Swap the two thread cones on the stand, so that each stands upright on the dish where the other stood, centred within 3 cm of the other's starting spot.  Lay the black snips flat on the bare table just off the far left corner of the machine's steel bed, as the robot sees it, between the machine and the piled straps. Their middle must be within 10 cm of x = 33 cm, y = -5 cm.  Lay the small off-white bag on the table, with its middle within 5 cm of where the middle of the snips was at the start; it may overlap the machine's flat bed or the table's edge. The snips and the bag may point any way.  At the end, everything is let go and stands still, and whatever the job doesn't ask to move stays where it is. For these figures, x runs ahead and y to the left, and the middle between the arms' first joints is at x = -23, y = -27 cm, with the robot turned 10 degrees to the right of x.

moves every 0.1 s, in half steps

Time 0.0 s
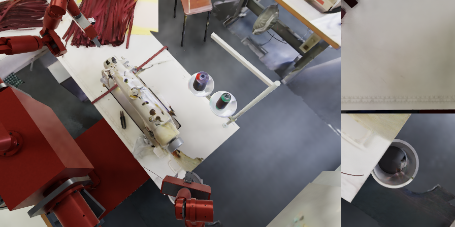C575 R521731239516596521597489477094e525710187 L403742407504600501565499424094e362717396

L507488485498508499500
L513478472498516499500
L523462454497528497500
L529450438494538498500e531458513
L531446432496540499500e530450517
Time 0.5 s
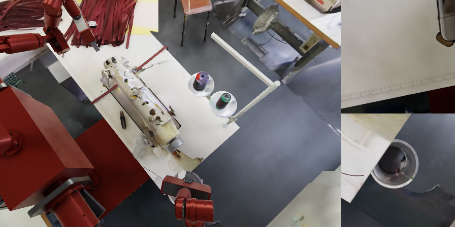C575 R521731239516596521597489477094e525710187 L408732396505600497544495410094e369711396

L527446431497542497500
L529450422497542497500
L534454416498542499500e547454490
L534460411500542497500e539450497
L531464411500542497500
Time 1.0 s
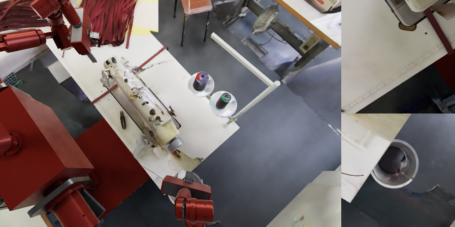C575 R521731239516596521597489477094e525710187 L417719374505600494505494400094e382699394

L529474410500542497500
L529480407500542497500e539462478
L527490405500542497500e530462486
L525498408501542496500
L522510409501542496500
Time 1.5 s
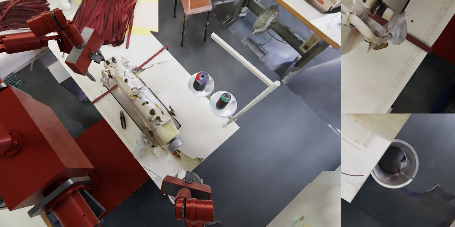C575 R521731239516596521597489477094e525710187 L424715349505600493464496407094e394692385

L518520408500542497500e527490468
L514536412498542496500e518502476
L510548420498540496500
L508564426497540497500
L505574429497542497500
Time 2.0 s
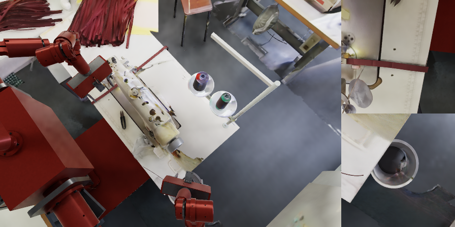C575 R521731239516596521597489477094e525710187 L427728327505599491429497429094e398697376

L503584437497540495500
L505592444497540495500
L506598453497540495500
L506600458496538492500e458622425
L507604461498532493500e445632401
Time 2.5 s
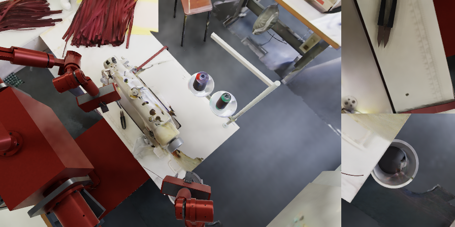C575 R521731239516596521597489477094e525710187 L430753314508599487407502463094e392718364

L507606461498528496500
L506582471498520496500
L505560478498512499500
L502530488498506499500
L498506496
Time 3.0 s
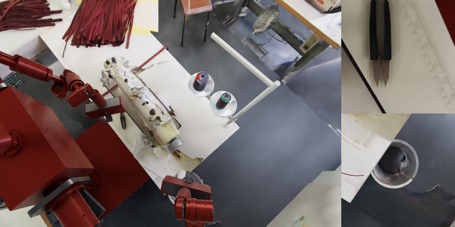C575 R521731239516596521597489477094e525710187 L431769309508599485403504477094e382734351

hold
hold
hold
L497520503502500501500
L496540507
L495556509502500501500
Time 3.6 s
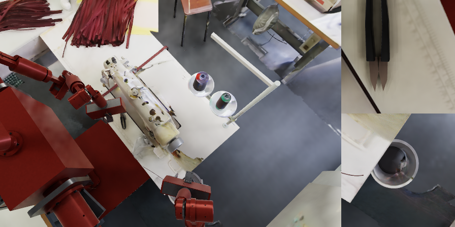C575 R521731239516596521597489477094e525710187 L431775310507599486403504477094e379736351

L492566509503500503500
L495554506
L497542500
L498530499e477518475
L498520499e480516470
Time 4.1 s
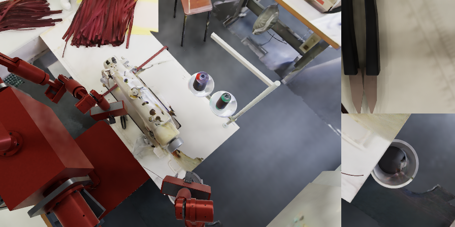C575 R521731239516596521597489477094e525710187 L430787311507599487403504478094e372741348

L498510499499500502460
L500502500498500499460
L504498501500498497460
L499498502500500500460
L500500500500500500460
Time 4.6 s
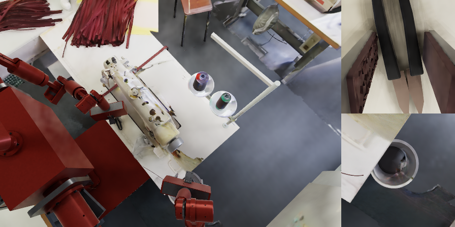C575 R521731239516596521597489477094e525710187 L430788310506599486403503477024e371742347

L500500500500500500471
L500500500500500500481
L500500500500500500481
L498500499500500500481
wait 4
L500476500
L500450500
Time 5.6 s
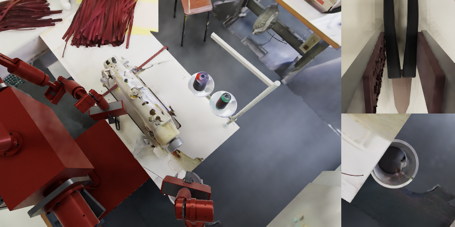C575 R521731239516596521597489477094e525710187 L429784310506599487402503478019e373741346

L495418506502490501490
L488394511502480501490
L486386517502472504490
L484386526503468505490
L492388535505464504490
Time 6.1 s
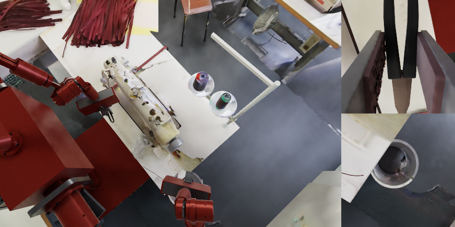C575 R521731239516596521597489477094e525710187 L426755315505599490411500454019e386731343

L498392546506462505490e576410574
L503398555507460504490e565408568
L507402563507460504490
L509408567506460502490
L509416573506458500490e528428544
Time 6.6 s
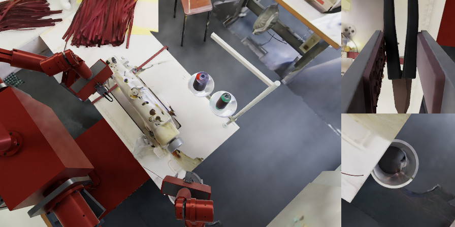C575 R521731239516596521597489477094e525710187 L427729332504600498437501422019e400710358

L516426587504458498490e514430564
L521434599505458497490
L526452606504456495490
L529466611501458496490e471448596
L531484615501458496490e455452606
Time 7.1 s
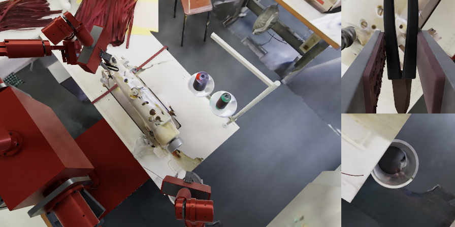C575 R521731239516596521597489477094e525710187 L433716360507600503473504404019e398695377

L534496618500458494490
L533514616498460496490
L532530614500460497490
L529550605500460497490e461506540
L524566596498460499490e464518530
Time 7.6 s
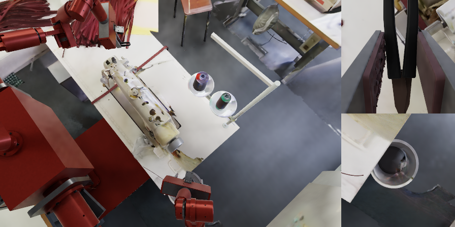C575 R521731239516596521597489477094e525710187 L443723389509599504512503401019e387693392

L516582584497462500490
L510594572498464499490
L504604561500466500490
L499608554501468498490
L494612545503470497490
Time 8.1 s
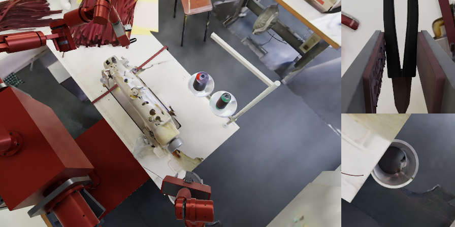C575 R521731239516596521597489477094e525710187 L445750407509599507543502410019e379704394

L489616538503472497490
L488616529503478497490
L486614522504482495490
L491590511501490498490
L495566503
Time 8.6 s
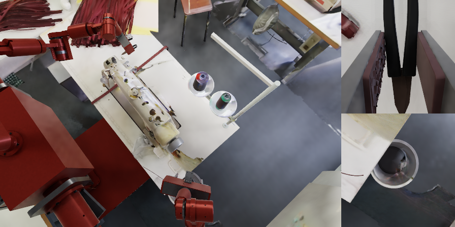C575 R521731239516596521597489477094e525710187 L442778414510599510558503418019e371717391

L499532502
L500506500
hold
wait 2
L500518500
L502534501
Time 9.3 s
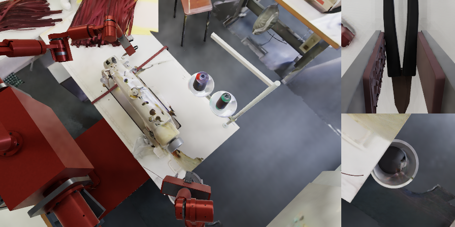C575 R521731239516596521597489477094e525710187 L442782414510599511558503419019e370719390

L500530500
L500522500
L501510498
hold
hold
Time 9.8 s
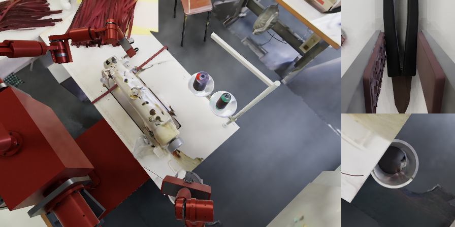C575 R521731239516596521597489477094e525710187 L442786414510599510558503419019e370720389

hold
hold
L500500500500500500523
L499502502500500500523
L500500500500500500514
hold
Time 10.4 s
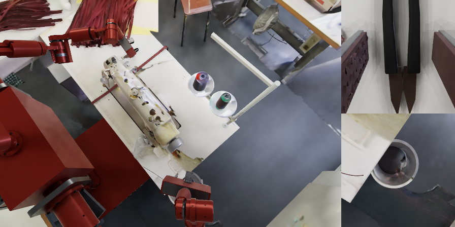C575 R521731239516596521597489477094e525710187 L442786414510599510558503419041e370720389

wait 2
L500482500
L500464500
L496440505
L492420506
L488416511
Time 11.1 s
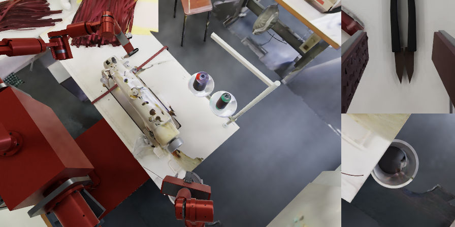C575 R521731239516596521597489477094e525710187 L441772414510599510557503418041e371716392

L484416516
L486434514
L489454509
L496478505
hold
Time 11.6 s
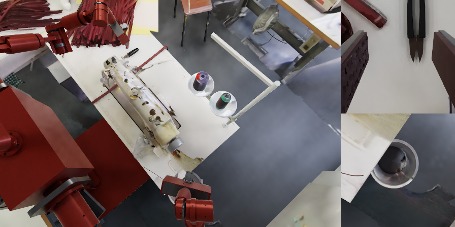C575 R521731239516596521597489477094e525710188 L438760416510599510557503418041e371711396

hold
hold
R484516500498504506500
R470532501495508512500
R451554503492512519494
R434572504491516526494
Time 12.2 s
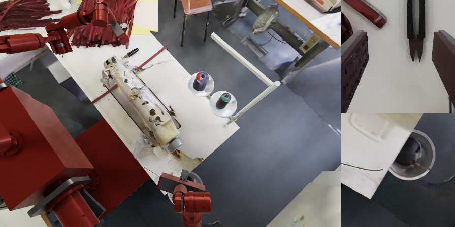C575 R513740239507598516595498470090e522716189 L438760416510599510557503418041e371711396

R424580506490518528493e470544493
R420580511488520529495e468542491
R419574521487520531494
R419570528489522532495
R420564539496522515494
